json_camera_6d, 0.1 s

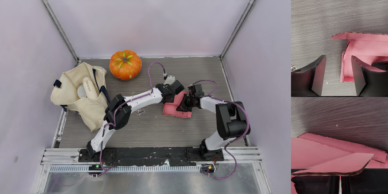R 215 77 1042, -39 11 91, 85 43 31, 0. L 121 4 1010, 6 -15 99, 99 12 -4, 50. Camera 962, -2 -50 -87
{"right": {"position": [0.215, 0.077, 1.042], "rotation": [0.357, -0.897, 0.262, 0.847, 0.429, 0.314], "gripper": 0.000}, "left": {"position": [0.121, 0.004, 1.010], "rotation": [0.112, -0.981, -0.160, 0.992, 0.119, -0.041], "gripper": 0.050}}

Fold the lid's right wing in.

{"right": {"position": [0.222, 0.088, 1.046], "rotation": [0.359, -0.888, 0.287, 0.861, 0.433, 0.265], "gripper": 0.000}, "left": {"position": [0.119, 0.007, 1.014], "rotation": [0.119, -0.981, -0.153, 0.992, 0.124, -0.029], "gripper": 0.050}}
